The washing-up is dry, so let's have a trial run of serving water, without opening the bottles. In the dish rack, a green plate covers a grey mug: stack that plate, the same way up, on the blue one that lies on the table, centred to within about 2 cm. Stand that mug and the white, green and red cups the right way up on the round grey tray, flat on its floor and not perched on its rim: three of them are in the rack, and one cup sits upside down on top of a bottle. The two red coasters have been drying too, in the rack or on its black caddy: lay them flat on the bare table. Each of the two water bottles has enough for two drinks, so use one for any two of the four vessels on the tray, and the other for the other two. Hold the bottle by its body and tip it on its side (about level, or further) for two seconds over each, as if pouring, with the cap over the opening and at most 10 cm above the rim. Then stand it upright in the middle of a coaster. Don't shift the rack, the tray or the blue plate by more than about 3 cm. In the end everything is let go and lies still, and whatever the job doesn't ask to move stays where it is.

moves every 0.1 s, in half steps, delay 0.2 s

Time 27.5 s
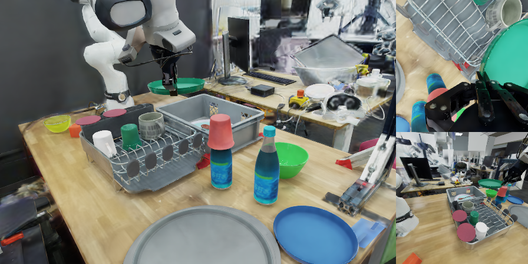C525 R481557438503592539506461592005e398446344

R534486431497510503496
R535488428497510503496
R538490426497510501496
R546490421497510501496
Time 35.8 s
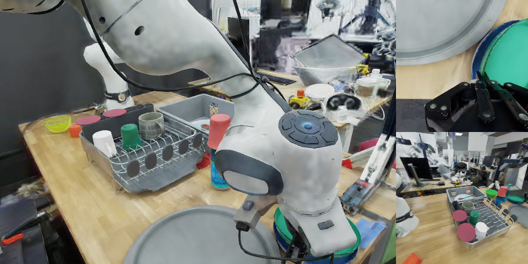C525 R550620349519594527558467575005e448485336

R504504501
R504502501
hold
hold
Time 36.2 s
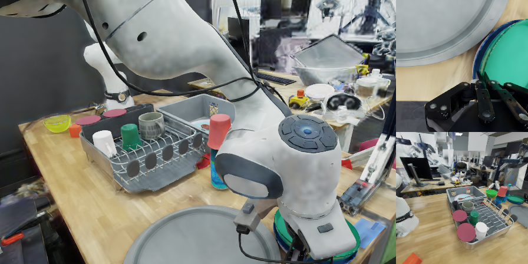C525 R550621349519594527558467575005e448486336

hold
hold
R500500500500500500520
R500498500500500500520
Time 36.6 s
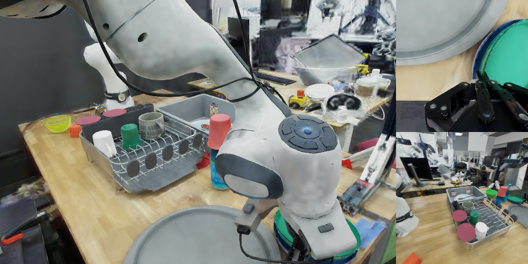C525 R550621350520594527557467575005e449486336

R500498500500500500519
R498498499500500500510
R495462496
R492428493
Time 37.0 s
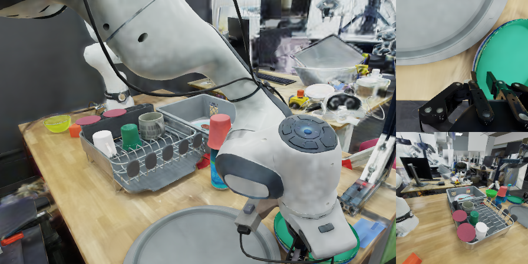C525 R550621350520594527557467575024e448486336

R473388504499496504511
R449360514499492510511
R410360541497486520531
R382372561495484528522
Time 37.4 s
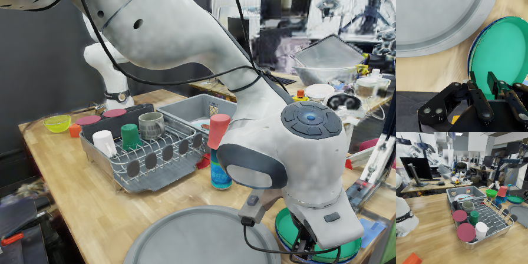C525 R553613350522594528556465575031e446482336

R391416547493490525535
R393444541492492523526
R395466534492492525518
R393470535492490525509
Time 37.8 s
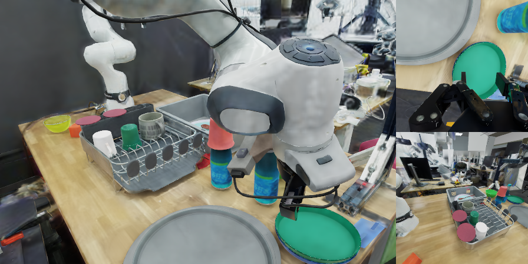C525 R545596360514594530551467579059e438470338

R411474525493494521500
R410472528493492521507
R406474533492492523507
R397474541492490525505
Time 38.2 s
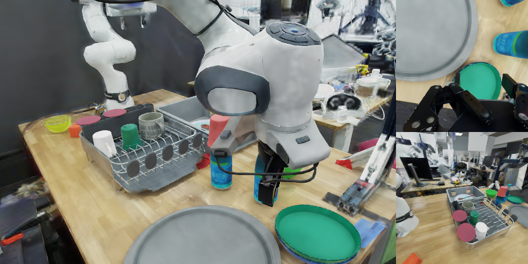C525 R535593368505595530549471583073e433466340

R414476530491494520500
R411480531491494520500
R406482533490492522500
R398484539490490522500
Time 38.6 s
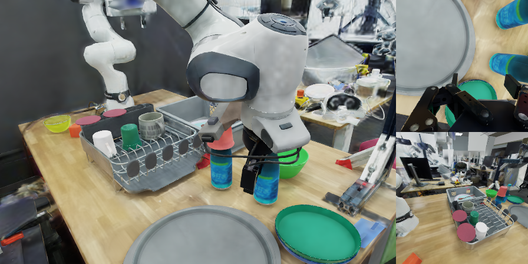C525 R526591376497595530546475585079e430464342

R414484530491492520500
R413486532491492520500
R408488534491492520500
R402488540490492522500
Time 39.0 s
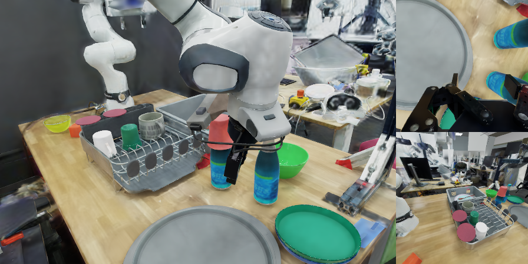C525 R517590384489595529542478588079e428462344

R414488528490494518500
R414488530490492518500
R411488531489492520500
R403488537488490521500
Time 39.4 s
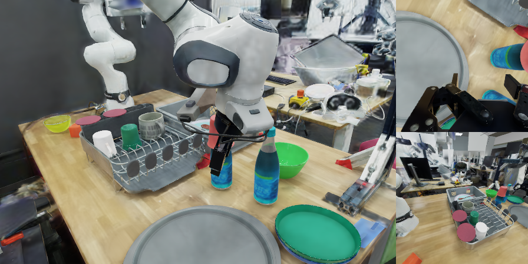C525 R508590393481594528538481590079e426461346

R418488523488494517500
R418488525488492517500
R414486528487492519500
R408486534487490521500
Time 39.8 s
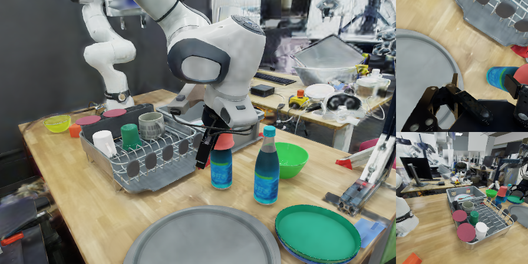C525 R499590401473593527534483592079e424461349

R423486522488492517500
R426486525488492517500
R423486528488492517500
R418488535487490519500
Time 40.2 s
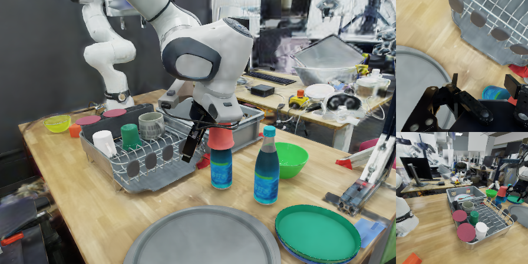C525 R489590409466591525530486594079e423461351

R432488525486492516500
R433490530486492516500
R430494531486490516500
R425496540485488518500
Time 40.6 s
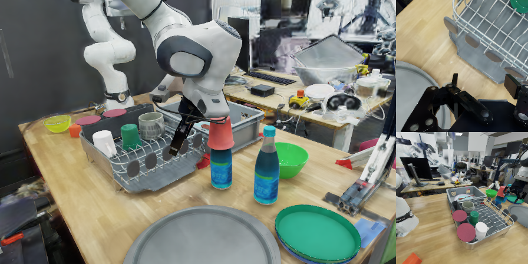C525 R480589417459588523526488596079e422461353

R440500528486492516500
R438502532486492516500
R436502533485490518500
R429500541485490518500
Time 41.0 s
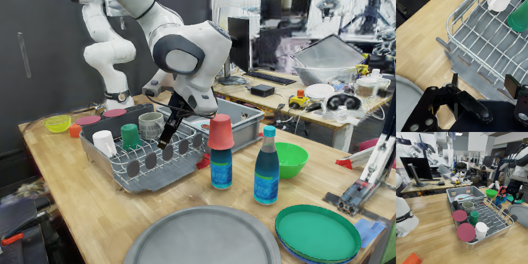C525 R469588426451585519520490597079e421463356

R443500531486492516500
R440500534486492516500
R436498537486490516500
R428498543485490518500
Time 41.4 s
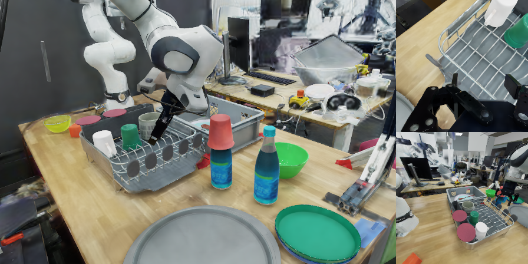C525 R462588433446582516515491598079e422465359

R442498533487492514500
R439500536486492516500
R436500539486492516500
R429498546487490519500
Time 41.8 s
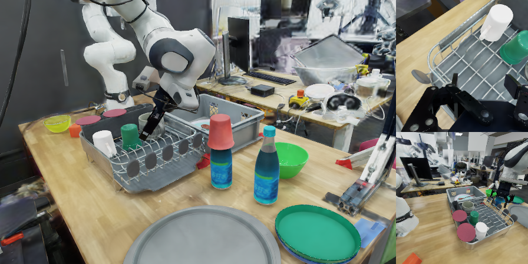C525 R453588440440579512510493599079e422468363

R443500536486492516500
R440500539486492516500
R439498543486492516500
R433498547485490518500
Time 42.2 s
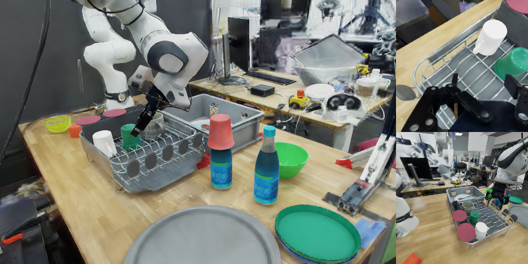C525 R444588448434575508504494600079e423471367

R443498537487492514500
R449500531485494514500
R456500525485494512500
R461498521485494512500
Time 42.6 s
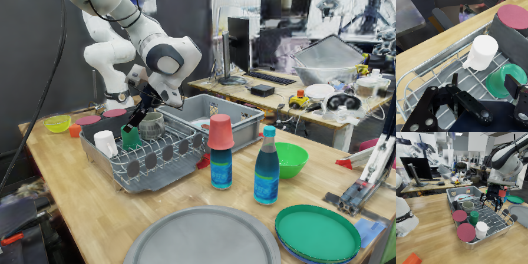C525 R435588456430571504499494600079e423476372

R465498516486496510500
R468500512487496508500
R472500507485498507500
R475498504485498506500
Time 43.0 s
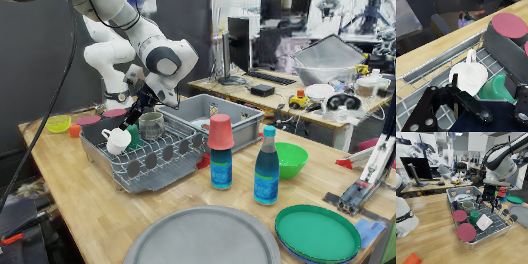C525 R430588462426568501496494600079e424480375

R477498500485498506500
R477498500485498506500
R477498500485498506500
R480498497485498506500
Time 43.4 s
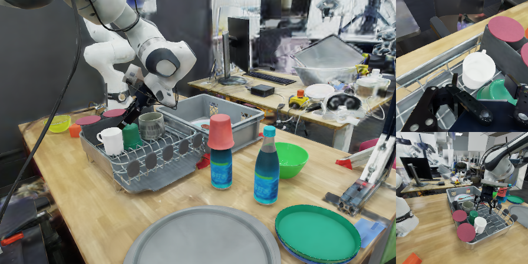C525 R428588464425566501495494600079e424482376

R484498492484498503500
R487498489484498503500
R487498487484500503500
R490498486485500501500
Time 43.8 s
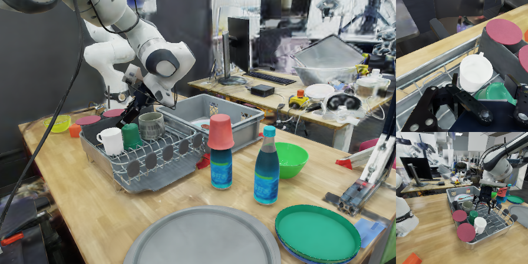C525 R427588465424565500494493600079e424484377

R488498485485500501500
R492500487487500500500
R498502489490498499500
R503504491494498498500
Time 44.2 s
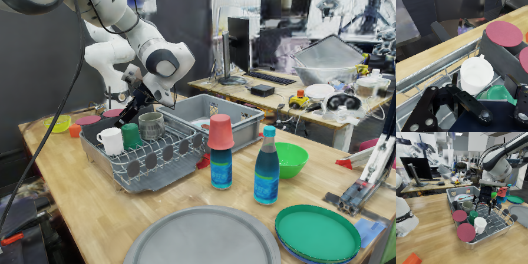C525 R425587465423564498495497600079e424484378

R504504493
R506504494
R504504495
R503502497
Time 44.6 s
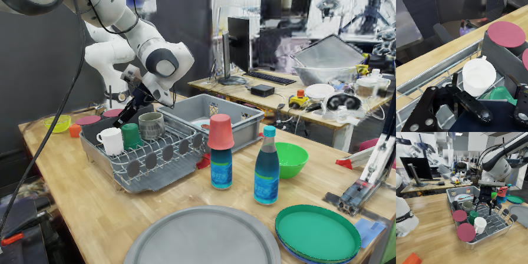C525 R425588464423564496495500600079e423484378

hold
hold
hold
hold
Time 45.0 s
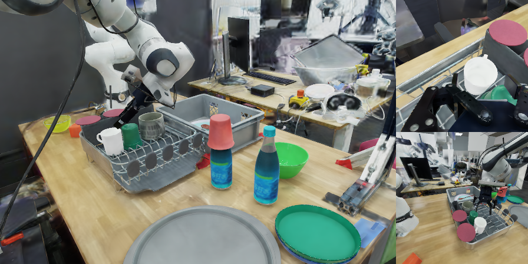C525 R425588464424564495494500600079e423484379

R496502501501500490500
R492504504501500479500
R490506505502500465506
R484506503504502453506
R480502495504502446506
R479498488504502444500
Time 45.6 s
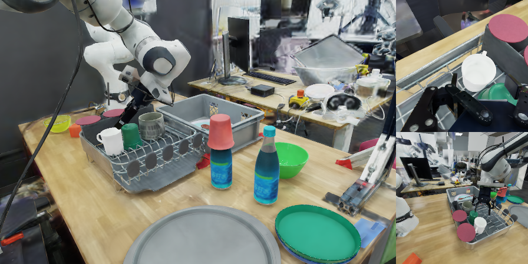C525 R425590466432573495493500600085e419481379

R481498481504502444500
R484502478504504446500
R479528474504504457500
R472554471505504468500
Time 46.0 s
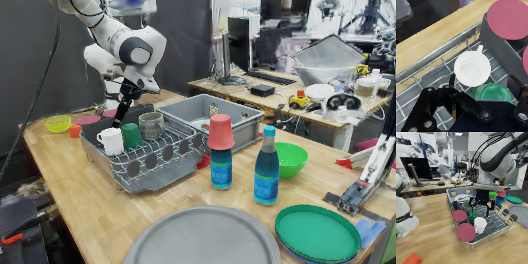C525 R422591469450587495492501600086e411473379

R481550470503504480500
R487550470502504488500
R491546476503504492500
R495540484504504495500
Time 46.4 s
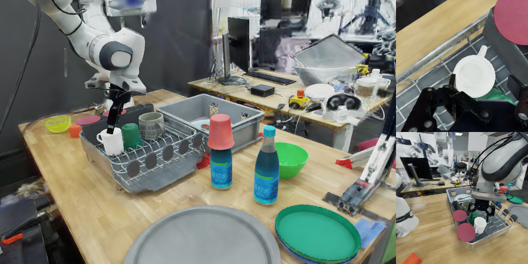C525 R418597468463593496492501600086e404469379

R493546485504504495500
R493546485504504495500
R493546485504504495500
R493544485504502495460
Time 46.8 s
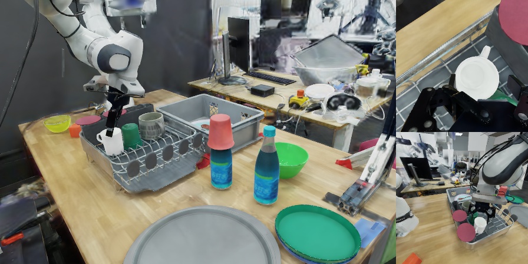C525 R417599467464593496493501600086e404469379

R493544485504502495460
R493544485504502495460
R500500500500500500500
R500500500500500500509
